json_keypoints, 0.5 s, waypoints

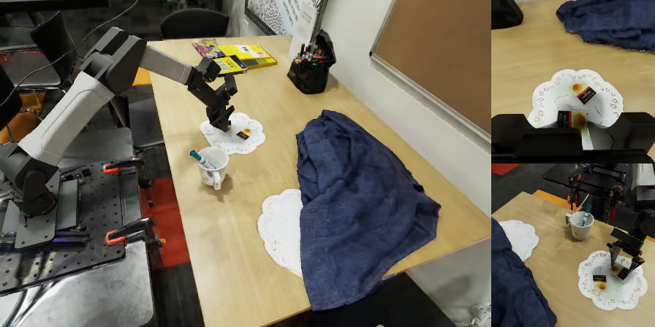R 527 267 32, 68 -13 -72, -22 -98 -2, 60. Camera 264 -476 650, 31 62 -72, 93 -37 9
{"arm": {"points": [446.1, 282.3, 118.5, 536.0, 305.4, 32.7, 518.9, 227.6, 30.7]}}

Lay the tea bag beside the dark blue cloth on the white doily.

{"arm": {"points": [442.2, 281.6, 109.7, 528.2, 297.5, 20.7, 513.4, 231.1, 20.6]}}
